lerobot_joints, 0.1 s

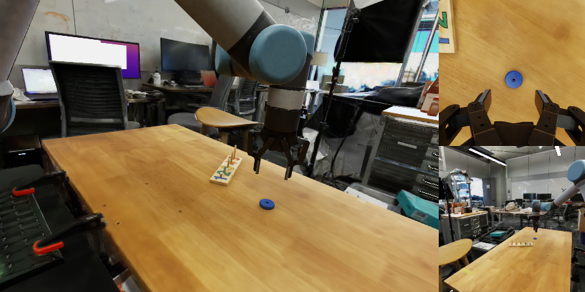R joints -213 -62 99 -127 -90 -64, 588 -221 99, 0 1 -100, 52 -86 0, 60. Camera 124 -504 330, 66 67 -33, 73 -68 9
{"j1.pos": -213.0, "j2.pos": -61.7, "j3.pos": 98.8, "j4.pos": -126.7, "j5.pos": -89.7, "j6.pos": -64.2, "grip.pos": 71}

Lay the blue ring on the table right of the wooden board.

{"j1.pos": -213.0, "j2.pos": -62.0, "j3.pos": 98.7, "j4.pos": -126.6, "j5.pos": -89.7, "j6.pos": -64.2, "grip.pos": 71}
